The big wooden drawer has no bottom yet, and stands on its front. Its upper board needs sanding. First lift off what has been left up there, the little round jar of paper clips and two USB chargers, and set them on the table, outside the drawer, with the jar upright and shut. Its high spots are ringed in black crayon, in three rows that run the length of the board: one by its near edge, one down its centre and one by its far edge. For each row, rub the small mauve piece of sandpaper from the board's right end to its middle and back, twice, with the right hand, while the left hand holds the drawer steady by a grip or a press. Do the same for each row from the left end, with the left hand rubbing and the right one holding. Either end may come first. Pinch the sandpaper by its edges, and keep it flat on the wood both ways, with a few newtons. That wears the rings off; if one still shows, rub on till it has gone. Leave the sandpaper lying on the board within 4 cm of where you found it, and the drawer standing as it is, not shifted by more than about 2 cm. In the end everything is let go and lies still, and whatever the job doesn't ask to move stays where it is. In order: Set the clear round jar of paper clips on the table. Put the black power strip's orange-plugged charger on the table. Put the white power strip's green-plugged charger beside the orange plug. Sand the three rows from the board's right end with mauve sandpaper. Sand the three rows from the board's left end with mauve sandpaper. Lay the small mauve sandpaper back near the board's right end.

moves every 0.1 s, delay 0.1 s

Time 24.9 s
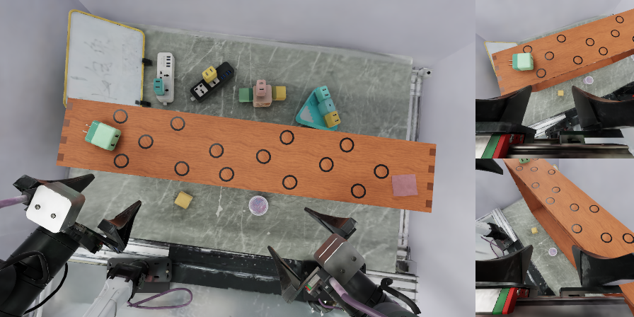C586 R527614228439538569575501566091 L445614250539552576589499455092

R576489527504527500500 L466494537502497500500
R576492525504525500500 L474493528502497500500
R574494522504524499500 L490490515
R573497523503524498500 L498489506503501500500
R569499524502524498500 L502489501503502500500
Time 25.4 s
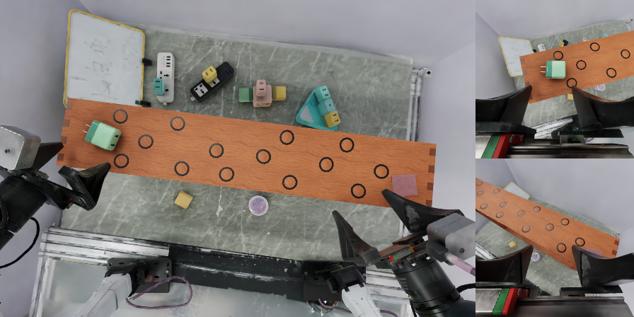C586 R558611240471534590595501530091 L434615261533553578593499462092

R565498524502523498500 L503490500503502499500
R549501520502517498500 L503491500503502499500
R536504514503512497500 L503492500
R520512506500506497500 L502493500
R512516498499503498500 L501494500
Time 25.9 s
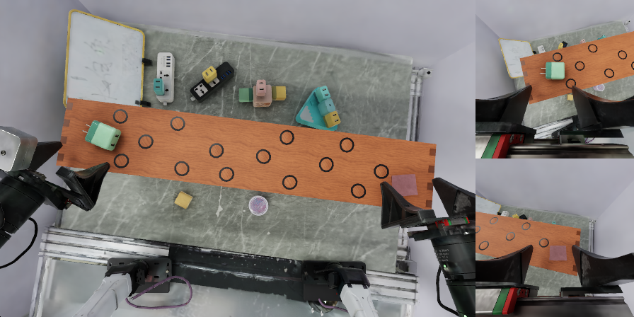C586 R577615248494535593600501506091 L435613261534552579592499461092

R508508495 L501498501
R506501494
R505494496503500497500
R504494497503500497500
R505495497502500497500
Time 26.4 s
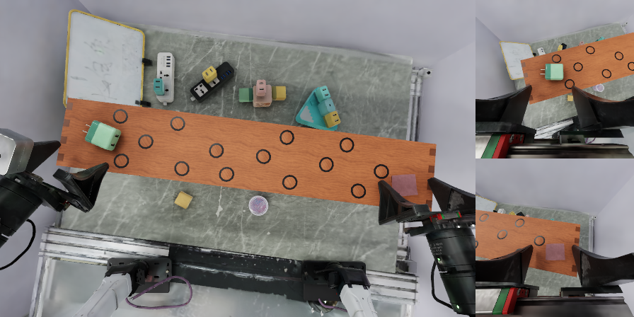C586 R578618247494536593600501506091 L435612261535550579592499460092

R504496497
R503497498
hold
L500502500
L500502500
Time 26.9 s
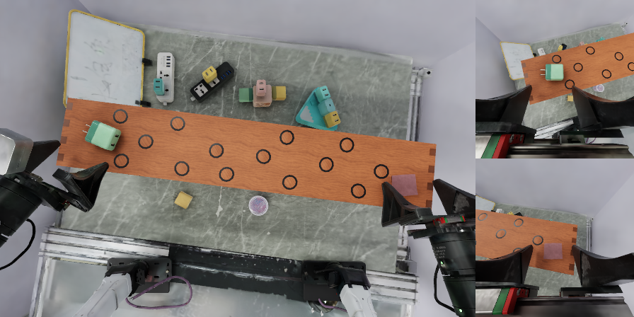C586 R579617246495535593600499506091 L435612261535550579592499460092

L500502500
L500502500
L500502500
L500502500
L500502500
hold
hold
L500502500
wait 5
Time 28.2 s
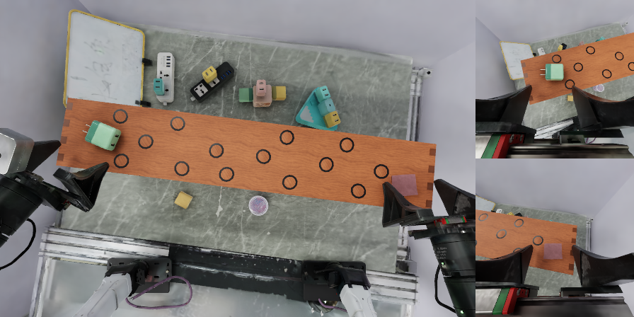C586 R579617246495535593600499506091 L435612261535551579592499460092

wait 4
L500509504494498502500
L501518508488497504500
L505519518487498505500
L509515523489499505500
L507504519496499503500
L505495514502499501500
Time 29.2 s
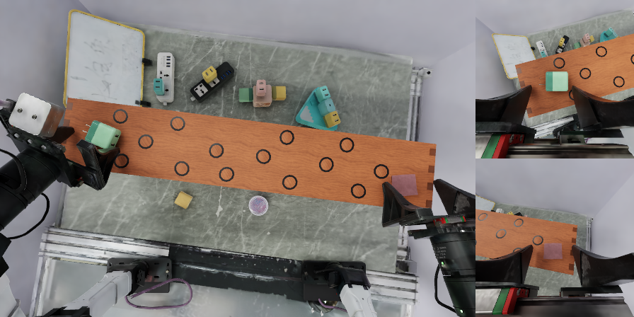C586 R579617246495535593600499506091 L438620271532562572592499460092

L503493504502499500486
L503495501502499499486
L503495501501499499460
L503495500501499499460
L502495500501499499460
